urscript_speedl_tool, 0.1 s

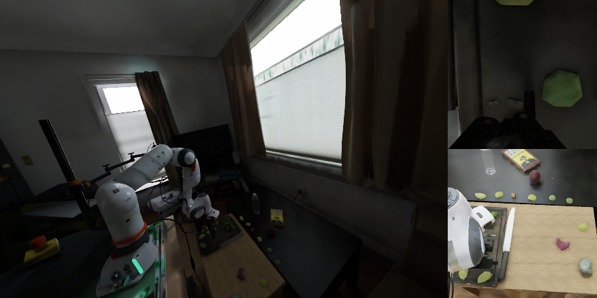R -242 825 787, 0 100 0, -43 0 90, 48. Camera 885, -4 22 97, 98 18 0

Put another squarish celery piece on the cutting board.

speedl(in_tool([-0.091, -0.221, -0.089, 0.02, 0.03, 0.52]), a=5)
rq_move(92)
